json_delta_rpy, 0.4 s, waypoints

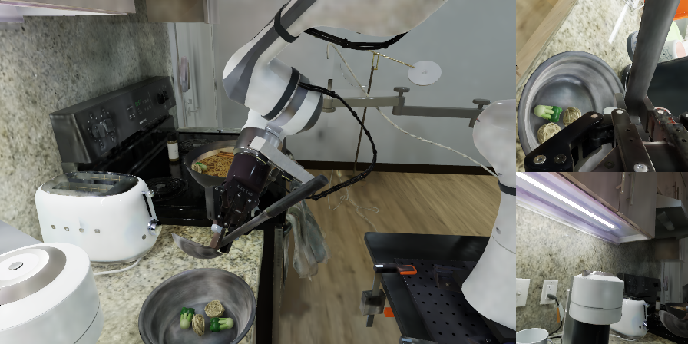R 549 36 147, 30 69 -66, 69 32 65, 19. Camera 462 489 491, 4 -91 -41, -100 -5 0

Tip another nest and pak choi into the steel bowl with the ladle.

{"arm": {"position": {"x": 2.4, "y": -75.3, "z": 12.5}, "rotation": {"roll": -11.8, "pitch": 4.1, "yaw": 1.7}, "grip": 0.00}}
